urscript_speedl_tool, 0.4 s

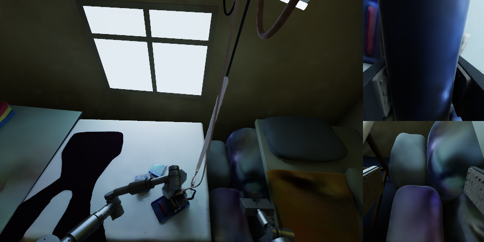R 426 1092 408, 4 61 79, 100 -3 -3, 78. L -14 1086 415, 2 100 2, 67 -3 74, 36. Camera 1205, 2 74 67, 100 -2 0

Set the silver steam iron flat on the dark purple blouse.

speedl(in_tool([0.000, 0.000, 0.000, 0.00, 0.00, 0.00]), a=5) # right
rq_move(0) # right
speedl(in_tool([0.028, -0.053, -0.157, -0.01, 0.00, 0.00]), a=5) # left
rq_move(255) # left
